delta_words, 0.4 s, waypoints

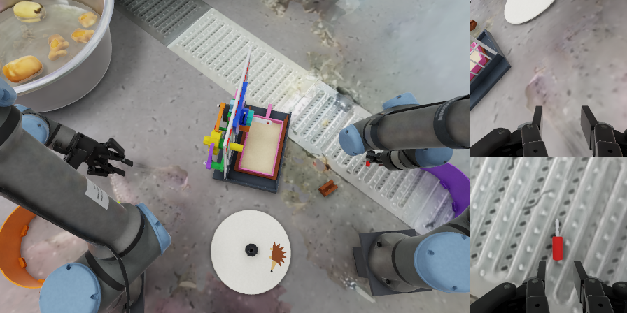R 515 901 315, 8 97 25, 96 0 -30, 28. L -319 863 271, 73 65 -22, -64 52 -57, 39. Camera 973, 3 94 34, 100 -3 0

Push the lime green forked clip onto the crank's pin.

R right 0 open 1 L left 56 down 33 near 45 tipnear 12 ccw 16 tipleft 15 close 1
